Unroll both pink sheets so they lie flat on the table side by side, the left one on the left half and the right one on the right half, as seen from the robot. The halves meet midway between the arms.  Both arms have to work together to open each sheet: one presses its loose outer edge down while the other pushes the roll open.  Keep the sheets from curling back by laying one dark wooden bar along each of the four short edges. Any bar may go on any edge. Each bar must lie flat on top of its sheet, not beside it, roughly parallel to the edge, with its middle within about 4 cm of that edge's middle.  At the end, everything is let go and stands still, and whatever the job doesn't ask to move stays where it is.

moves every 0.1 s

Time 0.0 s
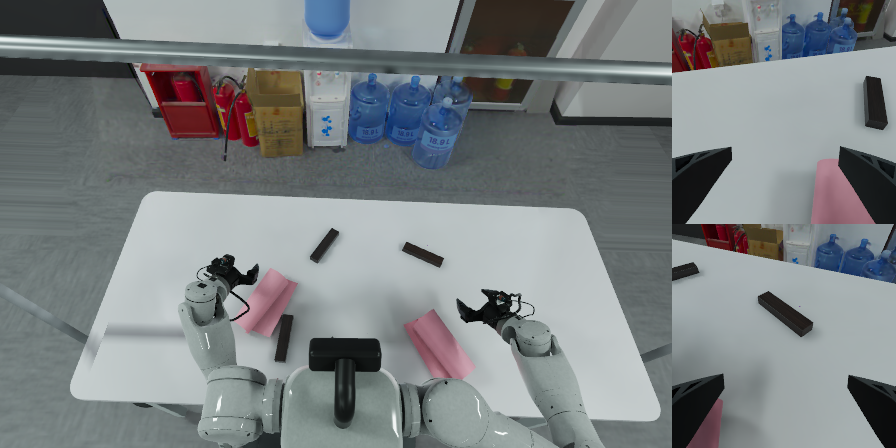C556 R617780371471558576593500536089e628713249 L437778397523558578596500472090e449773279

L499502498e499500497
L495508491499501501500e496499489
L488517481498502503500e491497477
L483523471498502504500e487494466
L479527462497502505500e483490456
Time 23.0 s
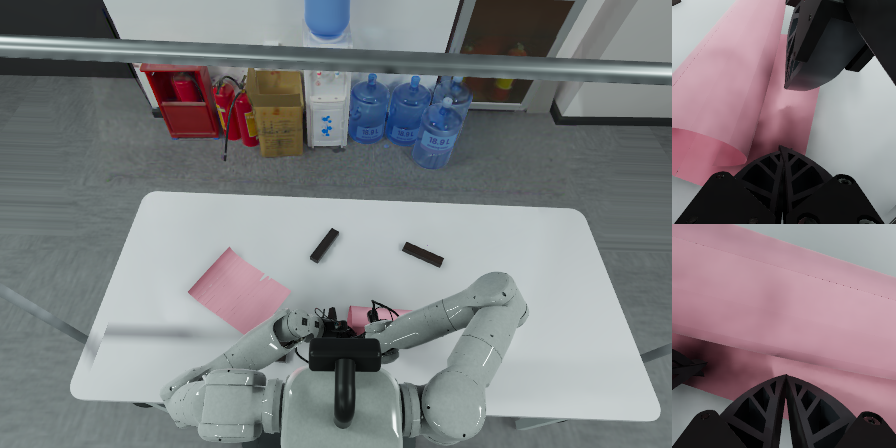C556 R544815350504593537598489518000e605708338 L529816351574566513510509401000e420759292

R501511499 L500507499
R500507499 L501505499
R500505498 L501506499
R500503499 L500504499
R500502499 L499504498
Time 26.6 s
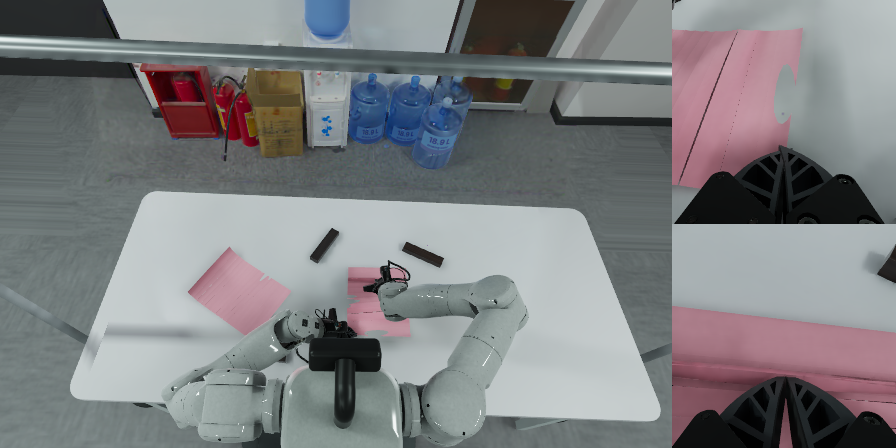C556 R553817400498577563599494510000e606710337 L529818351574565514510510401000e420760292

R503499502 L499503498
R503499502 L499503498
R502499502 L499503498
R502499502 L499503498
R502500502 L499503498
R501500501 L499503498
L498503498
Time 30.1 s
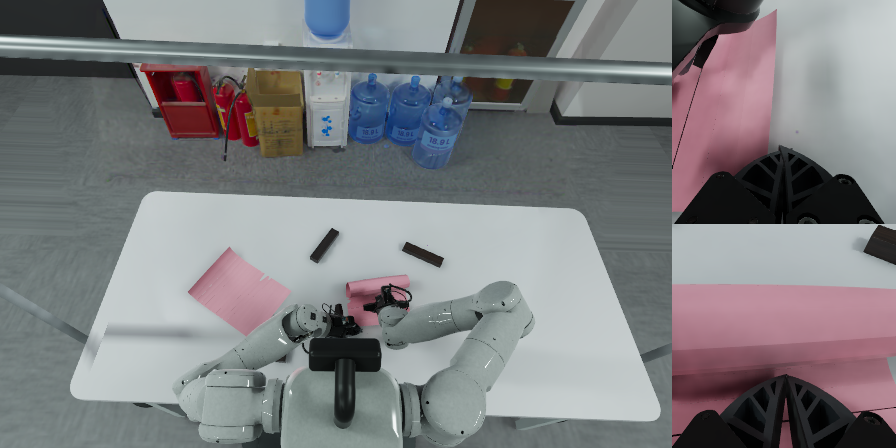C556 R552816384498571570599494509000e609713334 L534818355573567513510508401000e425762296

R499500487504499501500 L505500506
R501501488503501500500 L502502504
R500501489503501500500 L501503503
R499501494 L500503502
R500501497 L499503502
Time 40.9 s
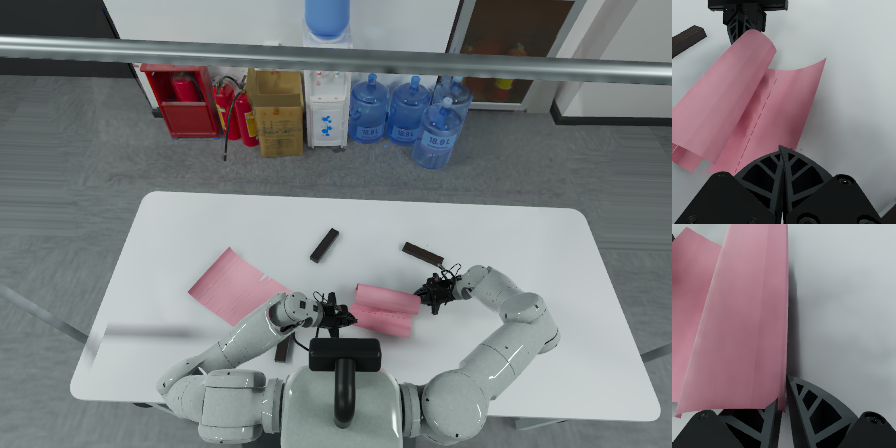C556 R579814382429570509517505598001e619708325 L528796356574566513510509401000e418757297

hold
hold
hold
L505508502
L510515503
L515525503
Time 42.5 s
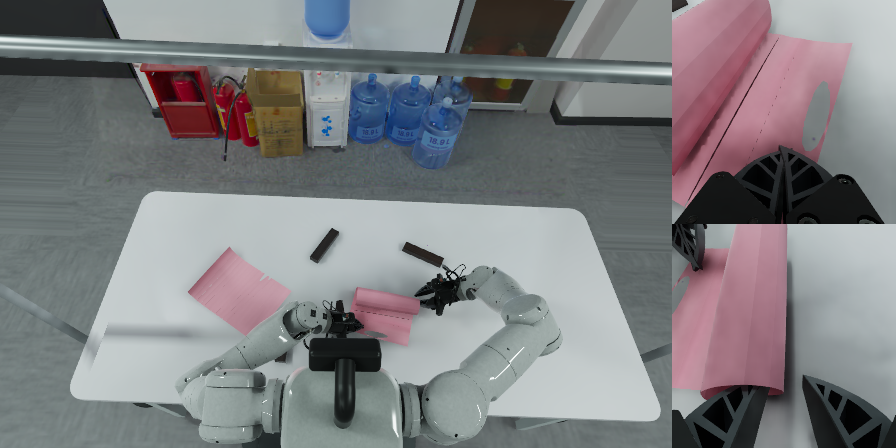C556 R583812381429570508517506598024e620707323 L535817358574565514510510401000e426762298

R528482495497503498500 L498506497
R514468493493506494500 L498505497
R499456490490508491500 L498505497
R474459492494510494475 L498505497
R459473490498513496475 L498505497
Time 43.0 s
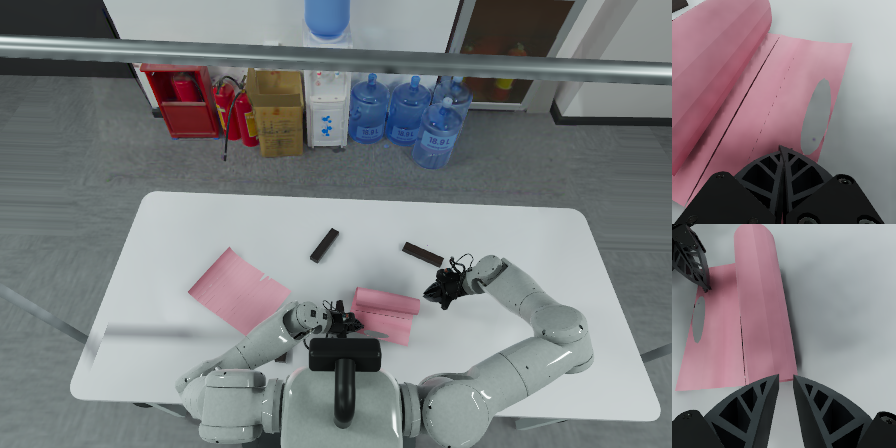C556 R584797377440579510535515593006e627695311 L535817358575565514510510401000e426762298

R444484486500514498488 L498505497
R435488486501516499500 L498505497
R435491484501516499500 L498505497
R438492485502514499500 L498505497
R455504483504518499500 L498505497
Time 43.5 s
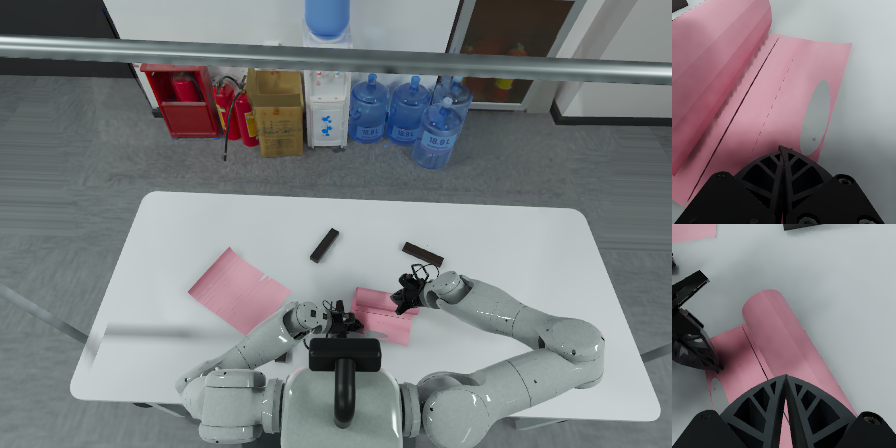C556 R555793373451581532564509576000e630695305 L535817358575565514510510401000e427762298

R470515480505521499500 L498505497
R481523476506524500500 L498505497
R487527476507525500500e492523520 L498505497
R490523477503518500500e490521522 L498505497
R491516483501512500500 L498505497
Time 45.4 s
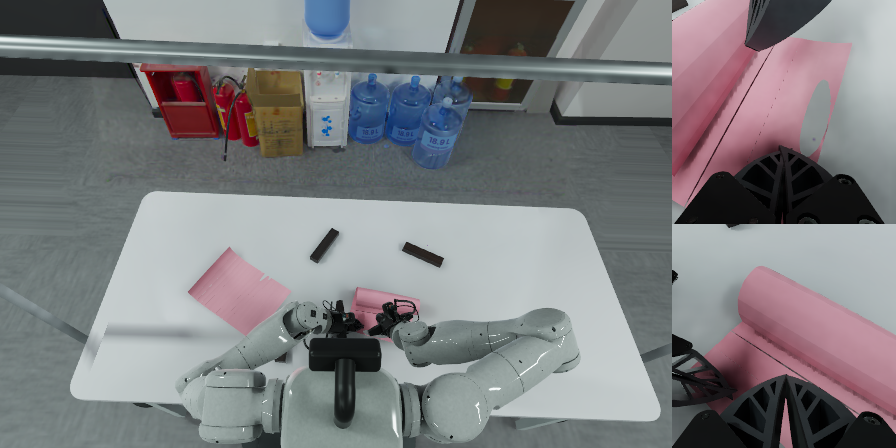C556 R548804363473576559591500541000e626705315 L535817358575565514510510401000e427762298

R501513504504508501500 L498505497
R502522504505512501500 L498505497
R501526506507515502500 L498505497
R500525507507514502500 L498505497
R501521510507514502500 L498505497
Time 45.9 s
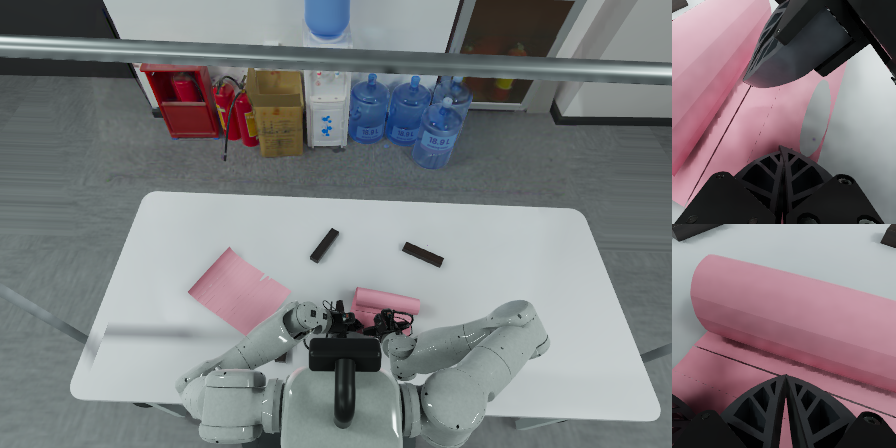C556 R548813366486567573598500519000e617718324 L535817358575565514510510401000e427762298

R503512517506512501500 L498505497
R504506521505510500500 L498505497
R506501524505510500500 L498505497
R506502523504509500500 L498505497
R506501523503506500500 L498505497
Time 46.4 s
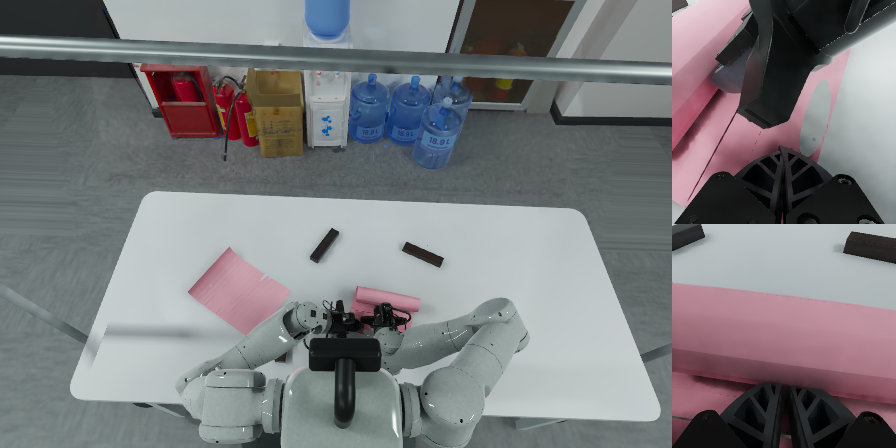C556 R551817378502560580600500498000e610725329 L535817358575565514510510401000e427762298

R506500522501504500500 L498505497
R506499522 L498505497
R506498524500502499500 L498505497
R507499523500503499500 L498505497
R506498524 L498505497
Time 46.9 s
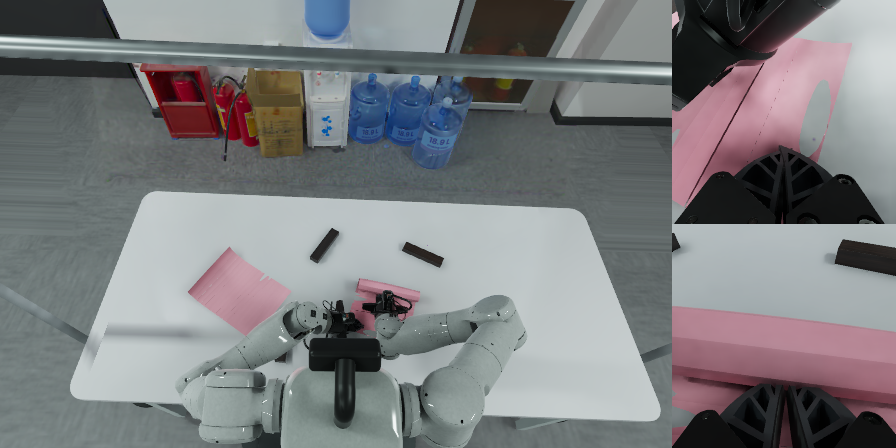C556 R554817388505560580600500493000e609724330 L535817358575565514510510401000e427762298

R506499523500502500500 L498505497
R508499523500503500500 L498505497
R506498521500503500500 L498505497
R506498520 L498505497
R503499512 L498505497
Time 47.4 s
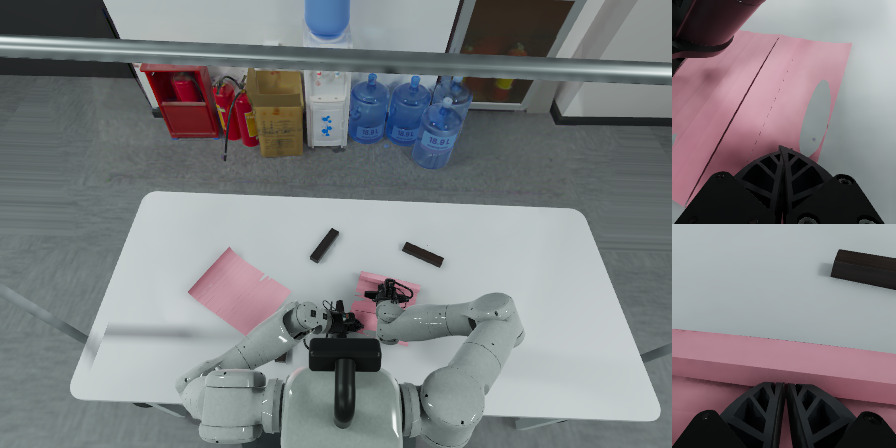C556 R557817397508561579599501489000e608724331 L535817358575565514510510401000e427762298

R502499505 L498505497
L498505497
L498505497
R501500502 L498505497
R501500502 L498505497
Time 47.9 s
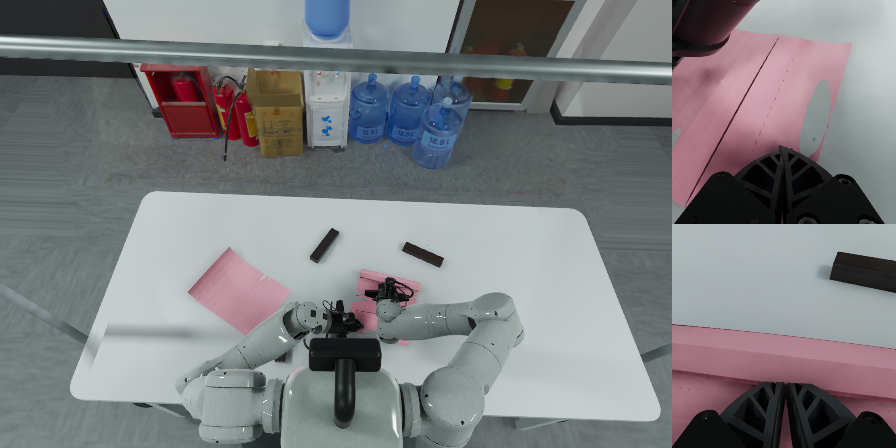C556 R557817398508561579599500489000e608724331 L535817358575565514510510401000e427762298

L498505497
L498505497
L498505497
L498505497
L498505497
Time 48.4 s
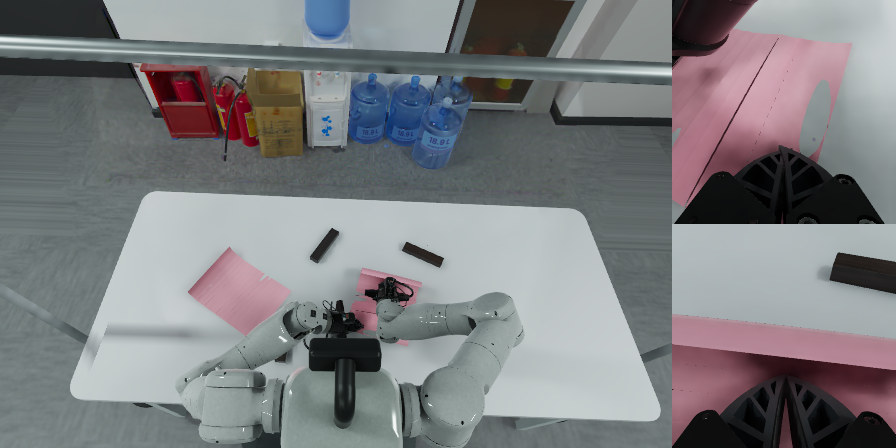C556 R557817398508561579599500489000e608724331 L535817358575565514510510401000e427762298

L498505497
L498505497
L498505497
L498505497
R502500507499500500500 L498505497
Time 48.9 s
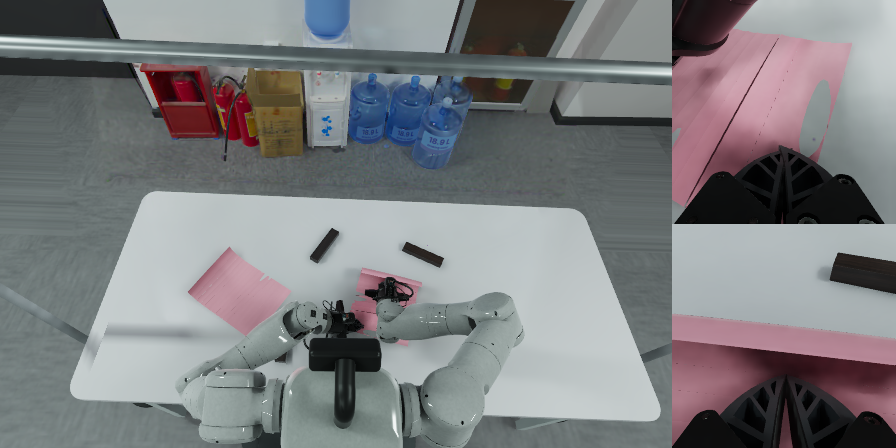C556 R557817398508561579599500489000e608724331 L535817358575565514510510401000e427762298

R504500515497500500500 L498505497
R507498523497501500500 L498505497
R508498527497501500500 L498505497
R509499528496501500500 L498505497
R509498528496501500500 L498505497
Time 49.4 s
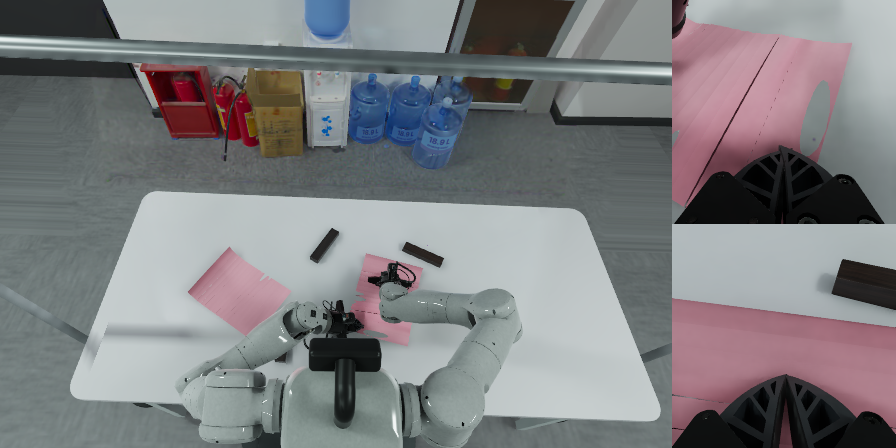C556 R560817410508567574599500489000e607721333 L535817358575565514510510401000e426762298

R508497527497500501500 L498505497
R507497524497500501500 L498505497
R504485512 L498497497
R500473501 L498489497
R498458492497496499500 L499470498499499500500
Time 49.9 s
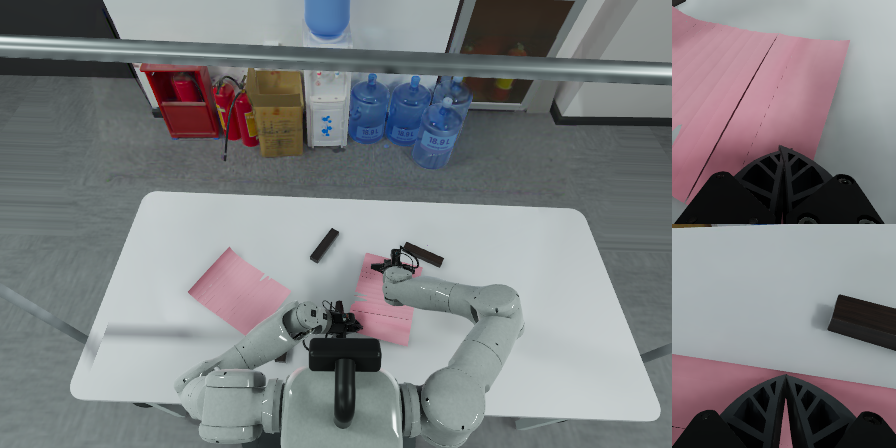C556 R562809416507571570600499490000e609716333 L534815357573567513511508401000e426762297

R498447489494492498500 L501453501500498499500
R495445485494490498540 L501445505501493498500
R492453478493489498540 L500444506501488498500
R484473464492488498540 L494459513500488497540
R478488454492488498525 L489474522500488497540
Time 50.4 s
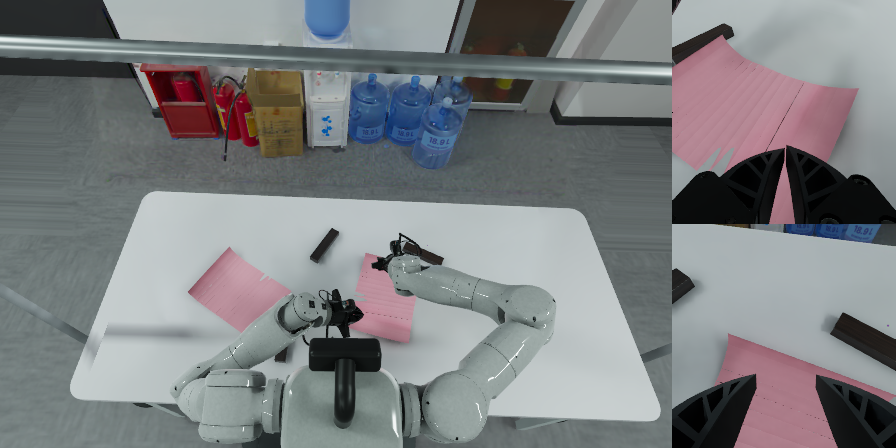C556 R556789404497580560599495511048e617703327 L532793362571566525528507404021e425762296

R474500444491487497512 L477491537500486498540
R473502443491487497500 L473499544500486497525
R472504441491487497500 L468505550499485498511
R473504442491487497500 L469504550499485498500
R472505440491487497500 L469503551499485498500
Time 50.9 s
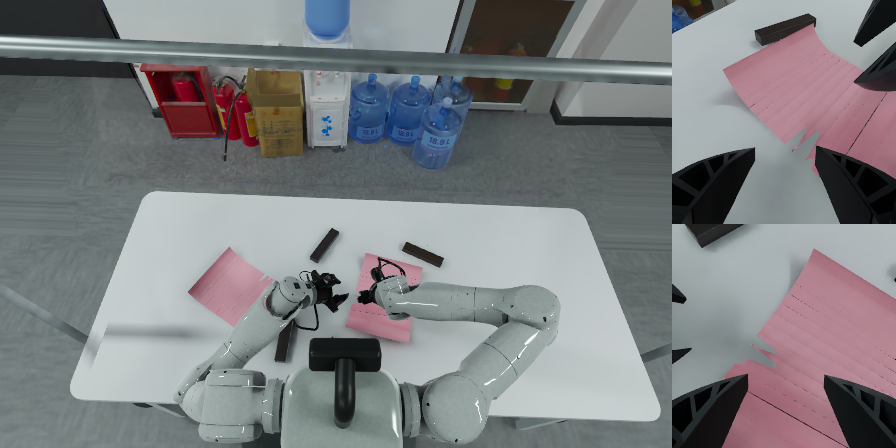C556 R543790377490588546595494532055e618700326 L518795383564565540550504414055e426763295

R471504441491487497500e491503509 L469503551500485498500
R471504441490486497500 L469502552500484498500
R471503442491486498500 L469502552500484498500
R471503441491486498500 L470502552500485498500
R471504440491487497500 L470502552500485497500
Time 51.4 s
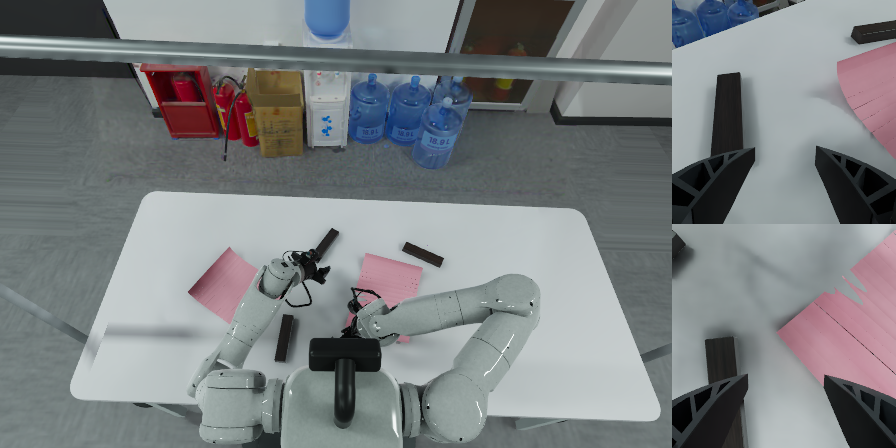C556 R527792345486596525583497556055e609703334 L500800412550565557575501433055e434764303

R474512452493489498500 L481505550500488498500
R477521462494490499500 L491510547500491498500
R485533479496494498500 L504513541501495499500
R490541494498497499500 L512516535
R495535500 L515512525
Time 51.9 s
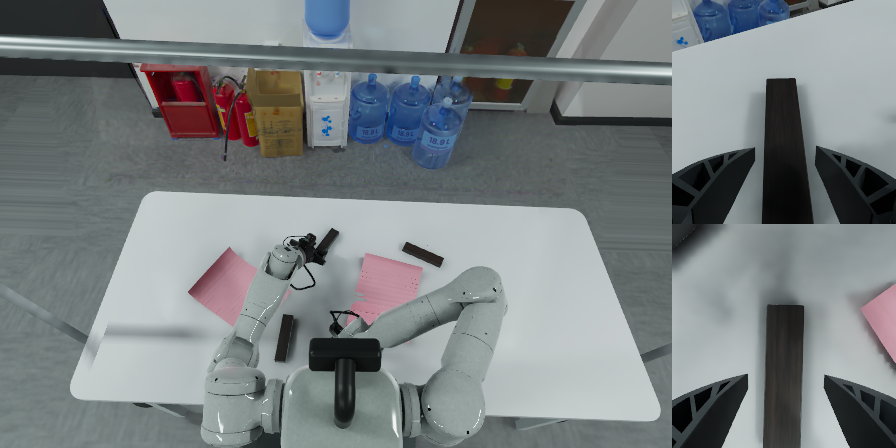C556 R517805333485597517575500566055e596711342 L498809431544565562582500442055e444762314

R499526500 L512507518
R500513500 L507501510
R501504499 L503497504
L501495503
L501495503
L501495503
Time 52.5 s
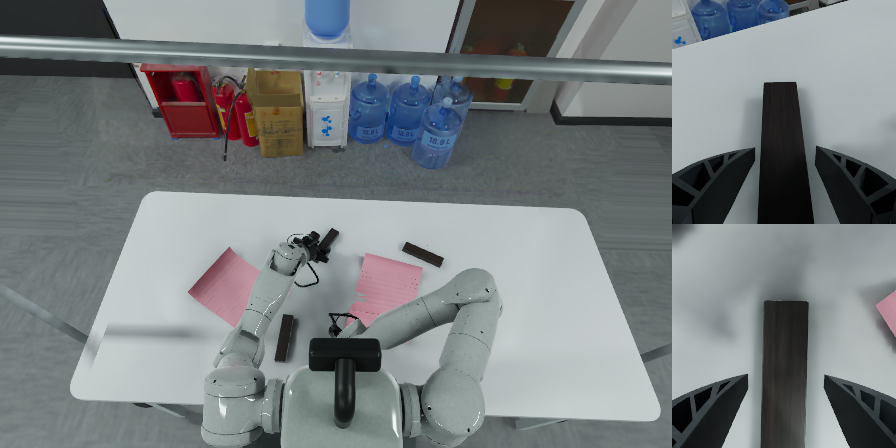C556 R517810333485597517576500566055e595714343 L500811434544565562582500442055e447761318

L501496502
L501497502
L501498501
L500498501
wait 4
R500504499501501501500 L500503501500499499500
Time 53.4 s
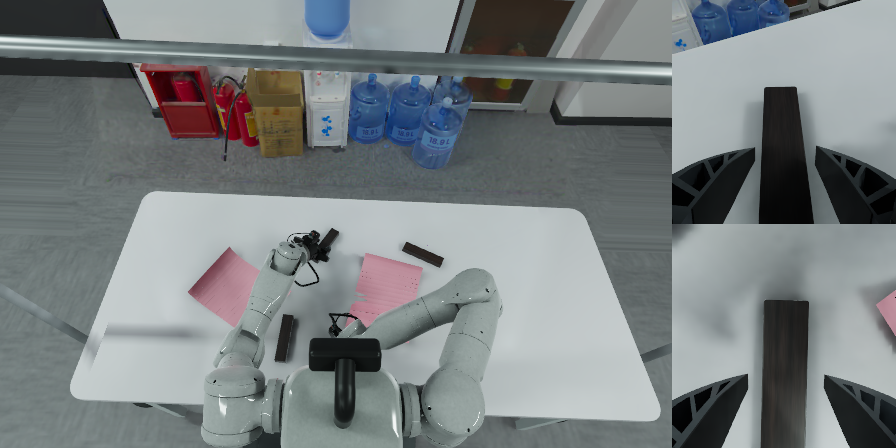C556 R517810333485598517576500565055e595714343 L501810435544565562582500442055e447761318

R500507498502501502500 L501507503
R501511499 L503513503
R500514500 L504514504
R499514502 L505514504
R499513501 L504513504
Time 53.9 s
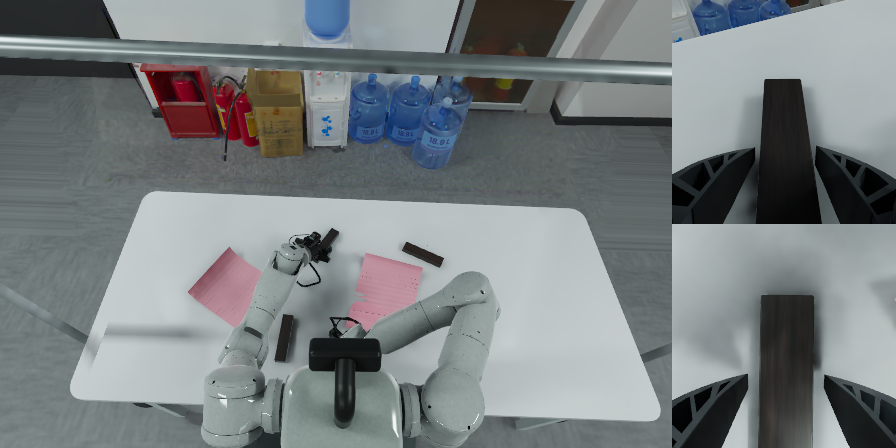C556 R516816333484597519576500565055e594718342 L502816437544564563582499443055e450760320

R499507501500500500466 L503508502500500500467
R500501500500500500466 L501503500500500500467
R500499500500500500480 L500501500500500501481
R500499500500500500487 L500501500500500501488
R500499500500500500487 L501501500500500500488
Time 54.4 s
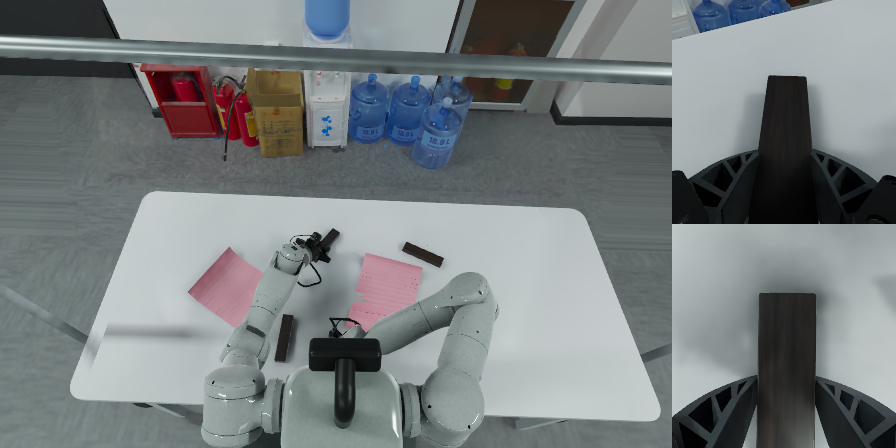C556 R516818333484597518576500565035e594718342 L502817438544564563582500443035e451760321

R500499500500500500487 L501501499500500500488
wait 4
R499495501 L500492499
R499489501 L500483500
R500479502501499500490 L495465497
R501471502501498500490 L491451492
R502465503501493501490 L485456484
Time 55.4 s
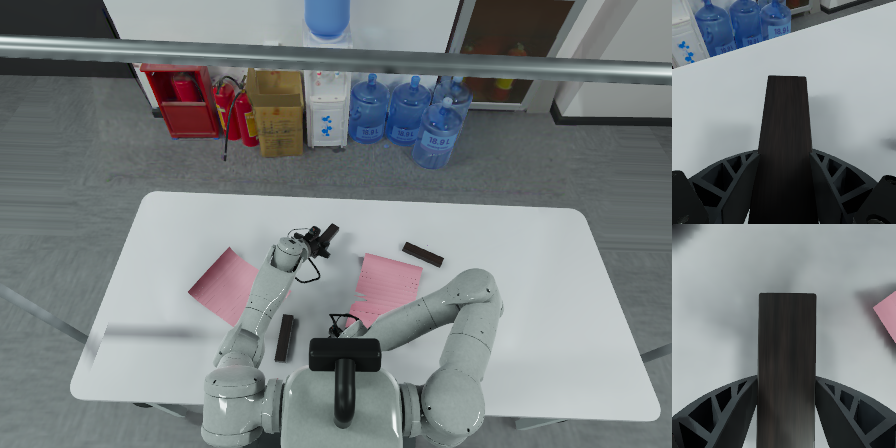C556 R517810333484597518575500566035e595714343 L501804435544565563582500443035e447761319

R504462505500489501490 L479468476
R510471511500489500490 L469488461499499500490
R515481517501490501490 L463499453
R525493522501490500490 L460508447
R532502526500489500490 L460508446
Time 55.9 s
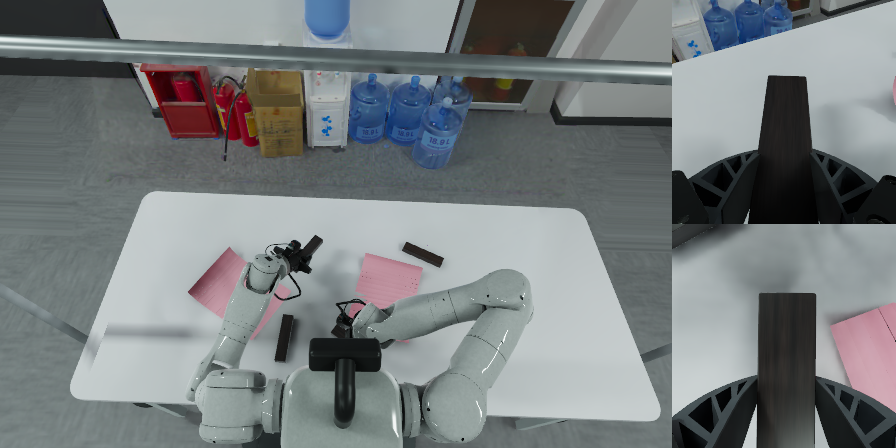C556 R524797340479597514556500583035e608701335 L484796414544564564583499444035e431764297

R537506531500489500490 L460508446500499500490
R539506533500490499490 L460508446
R535509529500491499490e514486485 L460509444
R531512526500491499490e505484493 L460508444498499501490
R524522518500490499490 L462513447
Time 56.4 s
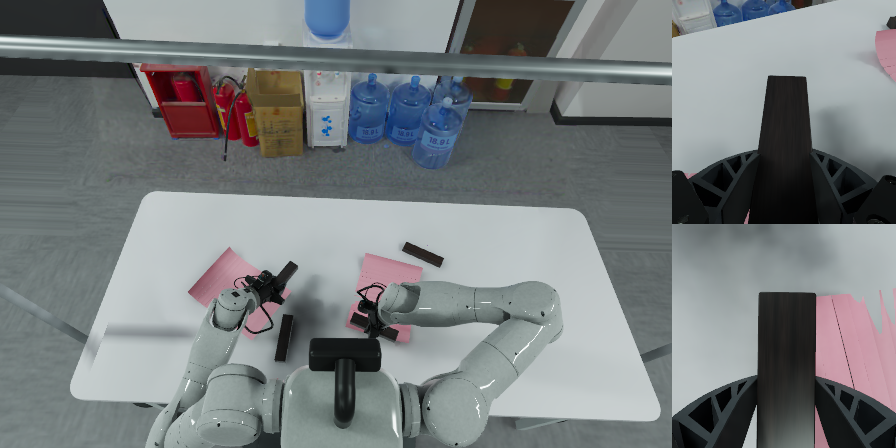C556 R539801353476597510538500592035e617696326 L466797391543563565584500445035e418759271

R517530513500491499490 L465516449
R511530505499493499490 L473529459e491478462
R507525503499495499490 L481540470
R504519500499497499490 L488536481
R502514500 L494526489
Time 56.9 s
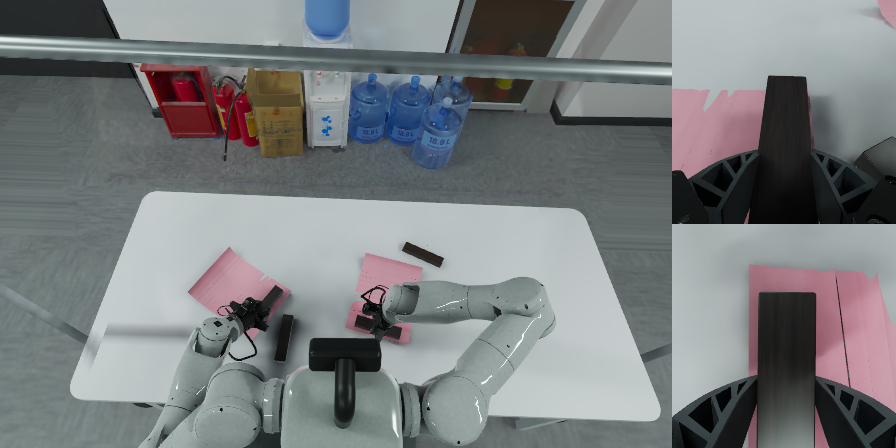C556 R544813357476597507527500596035e614699330 L454811374542564564584500445035e415751254

R501511500 L498517496
R501510500 L499514498
R501506500 L500506501
R501503500
R501502501
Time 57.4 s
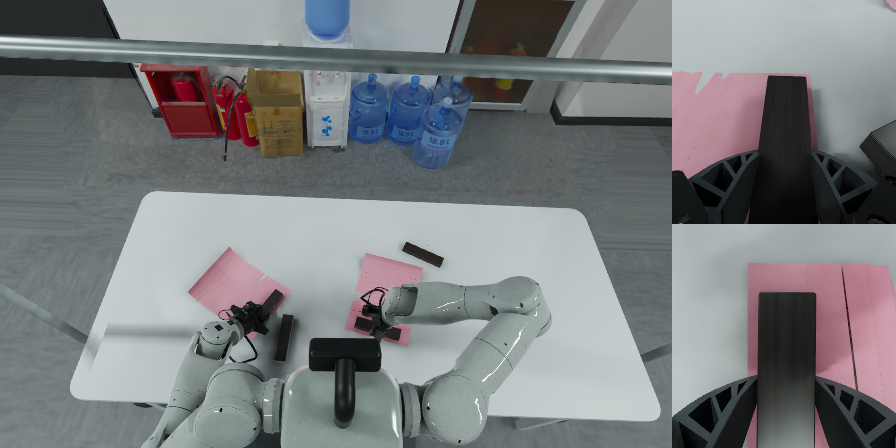C556 R544816357476597507527500596035e613700331 L453816372542564564584499445035e416751254

hold
hold
hold
hold
hold
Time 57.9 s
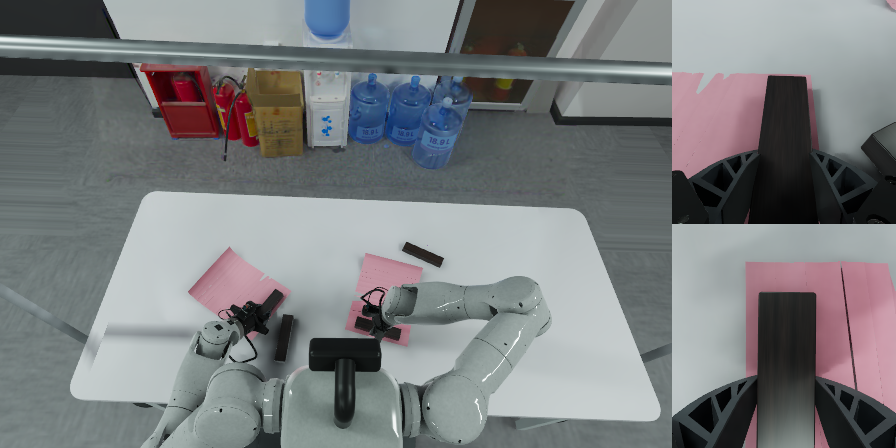C556 R544817357476597507527500596035e613700331 L453816373542564564584499445035e416751254

R500499499500499500517 L500500500500499500518
R500499499500499500517 L500499500500499500518
R500490500500500500512 L499495499500500500512
R500481499 L498492498
R503462500501502501500 L498484496
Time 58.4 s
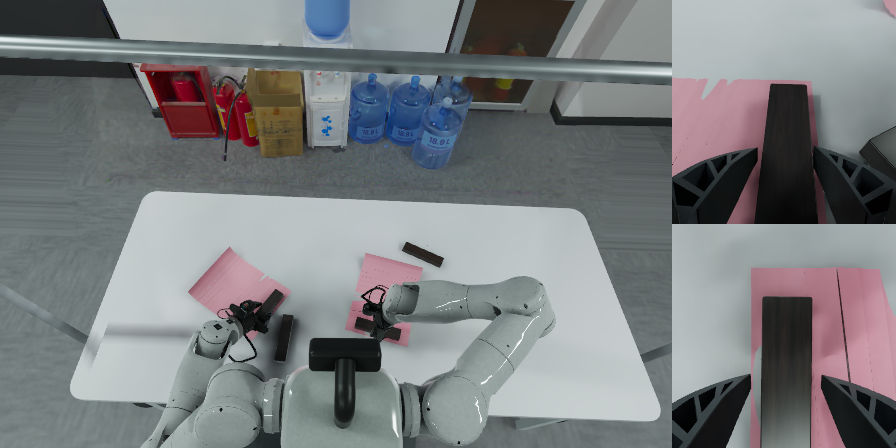C556 R545811356477597506527500596051e615697329 L453813373542564564584499446052e415750253

R505447499502503502500 L498477494
R510447506504505503500 L494471489500499500500
R514453510505506503500 L490468483499497499500
R525473525505507503500 L491471479499497499500
R533490539505507503500 L494475477499497499500
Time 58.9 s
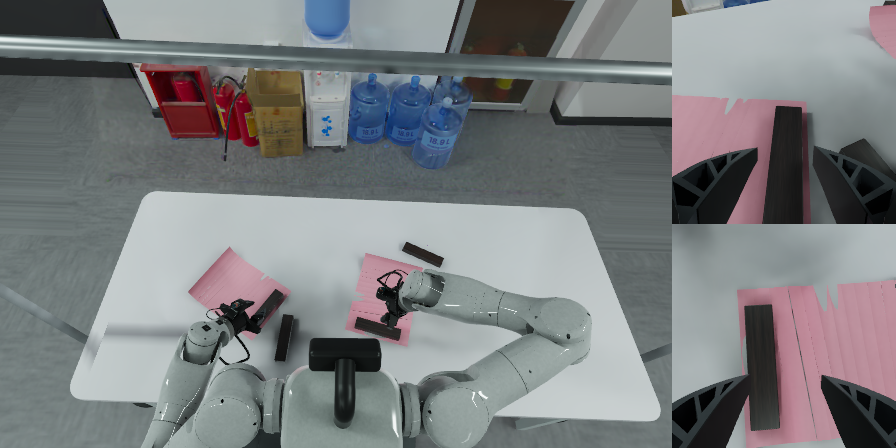C556 R553791363473595515536495593051e625690314 L449797366541563566586499448052e415744244

R543500549504508502500e505497491 L502487473498496498500
R544502552504508502500e501498497 L508494470499496498500
R546503553505509502500 L515502465499495498500
R545504552505508502500 L519508463498495498500
R546505551504508502500 L522511461498496498500
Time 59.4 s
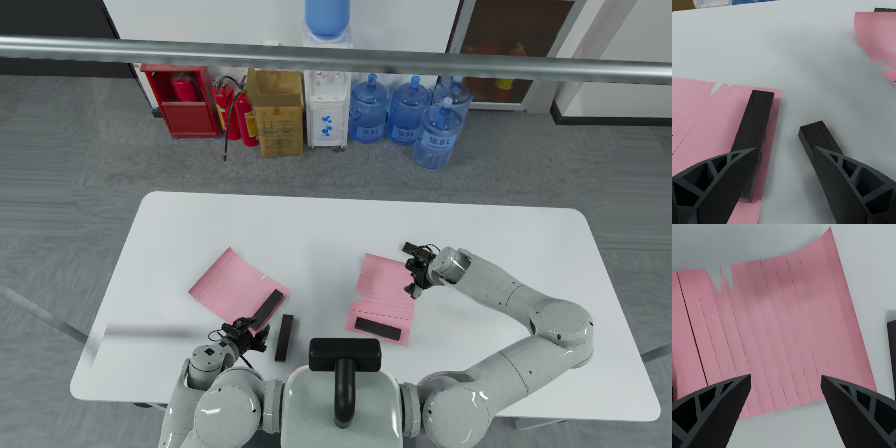C556 R575792390470592527548490587051e625691314 L455796351538562568589496455052e424737229

R545504551504508502500 L521510463498496498500
R544503552504508502500 L521513471497496498500
R544503552504508501500 L520515481498496498500
R538510550504507501500 L519516495499498498500
R530516547504505501500 L517519505
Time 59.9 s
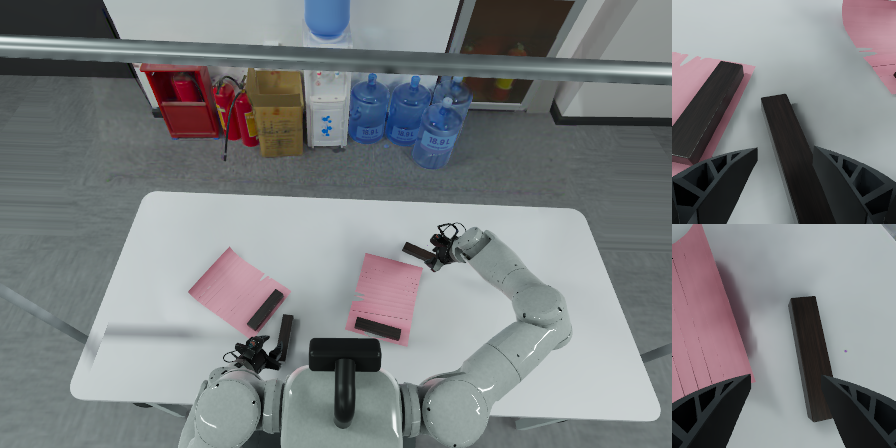C556 R596795416470588537560487579051e618696324 L465803342536563569591493459052e432733222

R514528536502503500500 L513517515
R500536528 L511515519500499500500
R493532516 L507510516
R494523511 L505506512
R497510506 L501504506
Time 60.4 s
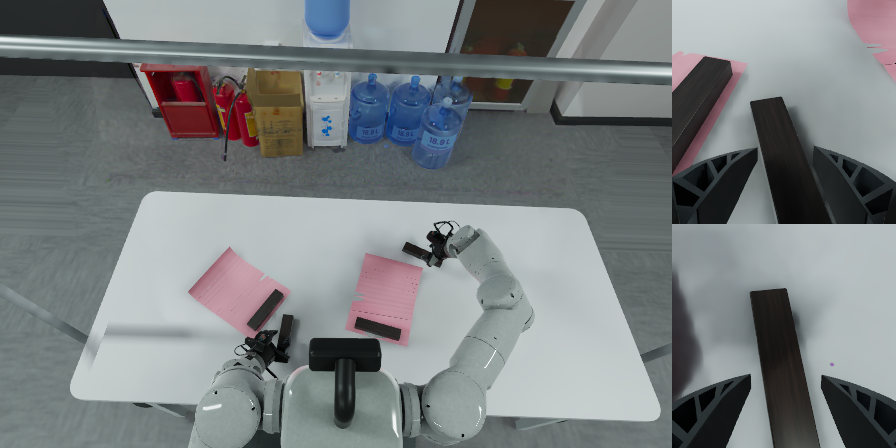C556 R596808426471588539561486578051e608708335 L470809348536563569591492460052e433742228

R498503502 L500501502
hold
hold
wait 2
R500504501501501501500 L501504500500498501500
R500507502 L502508501500496503500
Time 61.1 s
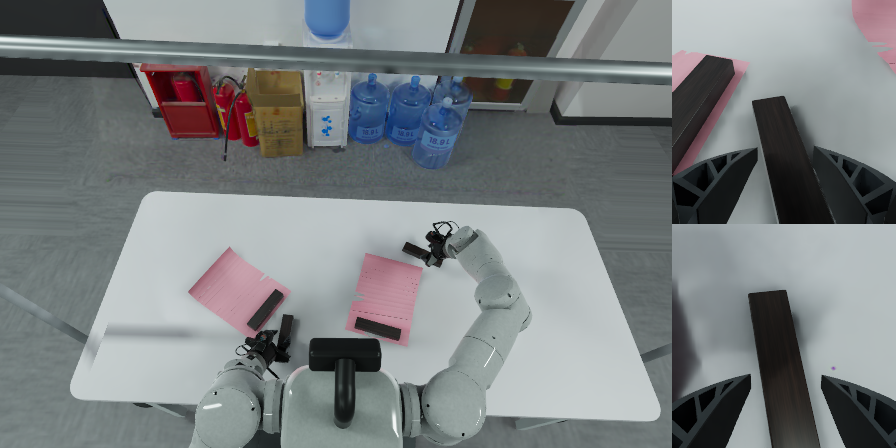C556 R596810427471587540562485577051e607710336 L470810349533564570592494462052e433744228

R499511502 L504512504500497502500
R497513504 L504514506
R497514503 L502513507
R498512503 L502512507
R499506502500500500470 L502506505501500500470
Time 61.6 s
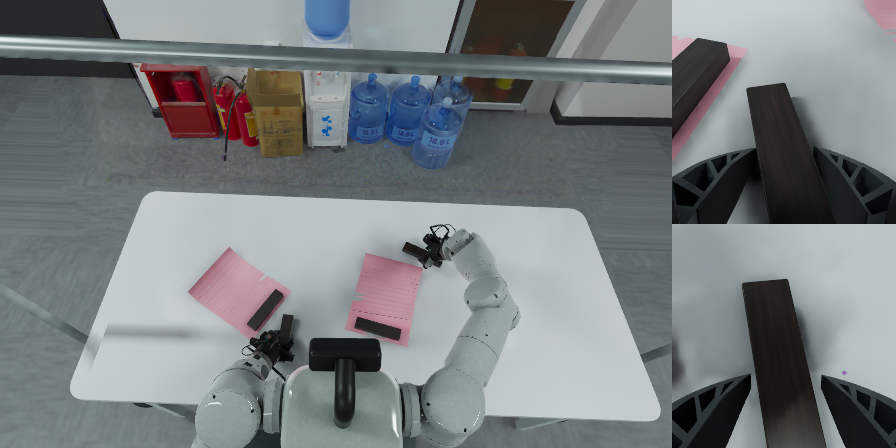C556 R595816428471587540562485577046e603715338 L471816351531564570593495463046e436748231

R499501501500500500470 L500501502501500500470
R500499501500500500482 L499500500500500500483
R500499500500500500483 L500500500500500500487
R500499500500500500483 L500500500500500500487
R500500500500500500483 L500500500500500500487
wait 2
R501493500 L500491500
